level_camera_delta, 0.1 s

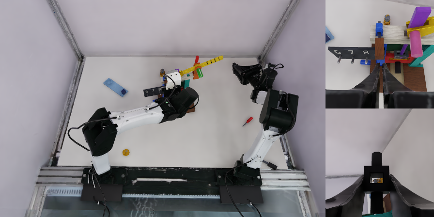R 387 836 707, -26 19 95, 30 95 -11, 34. L 19 767 535, -22 26 94, 97 -2 23, 0. Camera 990, -1 87 49, 100 1 0

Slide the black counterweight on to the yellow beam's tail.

R482427473510490524466 L499503499499500501500
